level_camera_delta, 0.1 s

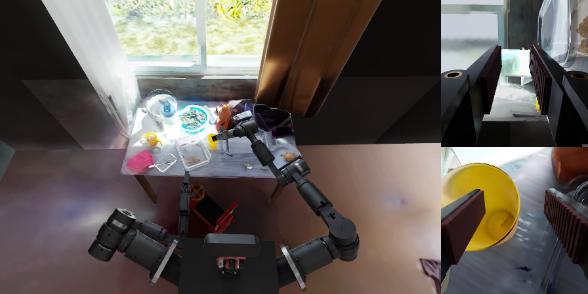R 0 1271 873, -33 82 47, 89 9 45, 54. L -169 1216 570, 0 0 100, 0 100 0, 26. Camera 1381, 1 85 53, 100 -2 0

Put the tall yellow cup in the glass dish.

R497507499500499500502 L500500500500500500502
